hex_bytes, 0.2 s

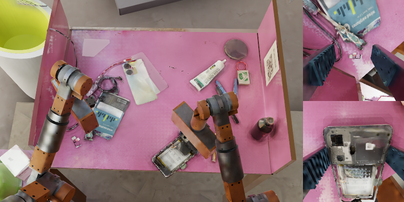R 124 1143 335, -1 100 1, 63 1 -77, 75. L -208 1081 383, 3 100 -8, 59 -9 -80, 51. Camera 1166, 0 92 38, 100 0 0

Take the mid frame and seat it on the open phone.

7F77FC81A8008008009BE800800800800800800682
